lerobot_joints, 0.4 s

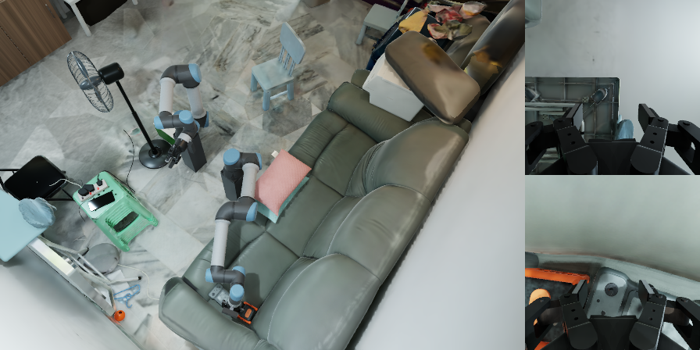R joints -324 -15 18 -108 -99 14, -724 -890 508, -30 -3 -95, -34 94 8, 59. L joints -314 -97 92 6 120 90, -376 -148 992, -96 -27 0, 0 0 100, 63. Camera -780 -1187 2771, 34 29 -89, 64 -77 0
{"right_j1.pos": -324.0, "right_j2.pos": -14.7, "right_j3.pos": 17.8, "right_j4.pos": -108.1, "right_j5.pos": -98.6, "right_j6.pos": 14.1, "right_grip.pos": 70, "left_j1.pos": -314.3, "left_j2.pos": -97.4, "left_j3.pos": 91.8, "left_j4.pos": 5.8, "left_j5.pos": 119.9, "left_j6.pos": 90.3, "left_grip.pos": 75}

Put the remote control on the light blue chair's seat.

{"right_j1.pos": -323.9, "right_j2.pos": -14.4, "right_j3.pos": 17.9, "right_j4.pos": -108.2, "right_j5.pos": -98.7, "right_j6.pos": 14.2, "right_grip.pos": 70, "left_j1.pos": -314.3, "left_j2.pos": -97.4, "left_j3.pos": 91.8, "left_j4.pos": 5.8, "left_j5.pos": 119.9, "left_j6.pos": 90.3, "left_grip.pos": 75}
